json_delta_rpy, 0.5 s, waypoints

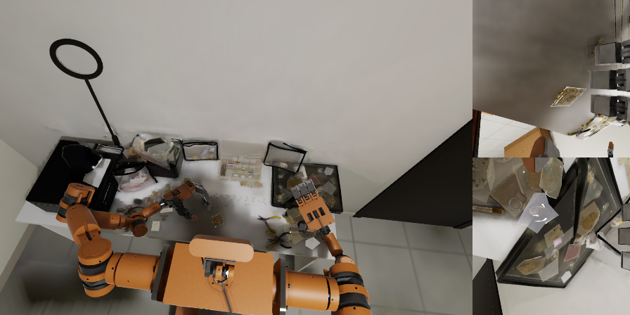R 397 -369 124, 17 -27 -95, -89 38 -26, 112, tips -128 -32 146, -221 -158 112, -197 -190 111, -170 -216 97. L 337 183 84, -65 -42 -64, 76 -27 -60, 75, tips -133 52 135, -167 137 129, -143 166 128, -117 190 111. Camera -89 -36 1356, 53 4 -85, 10 -99 2

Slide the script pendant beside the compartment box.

{"right": {"position": {"x": 0.0, "y": 3.1, "z": 0.2}, "rotation": {"roll": 0.5, "pitch": 0.0, "yaw": 0.2}, "thumb": {"thumb_x": -0.4, "thumb_y": -0.3, "thumb_z": -0.3}, "index": {"index_x": 0.0, "index_y": -0.2, "index_z": 0.7}, "ring": {"ring_x": 0.6, "ring_y": 0.5, "ring_z": 0.4}}, "left": {"position": {"x": 2.1, "y": -3.8, "z": -3.0}, "rotation": {"roll": 0.1, "pitch": 0.1, "yaw": 0.2}, "grip": 0.61, "thumb": {"thumb_x": -0.3, "thumb_y": 0.3, "thumb_z": -0.3}, "index": {"index_x": -0.1, "index_y": 0.1, "index_z": 0.0}, "middle": {"middle_x": -0.7, "middle_y": 0.6, "middle_z": -0.2}, "ring": {"ring_x": -0.1, "ring_y": 0.0, "ring_z": -0.5}}}
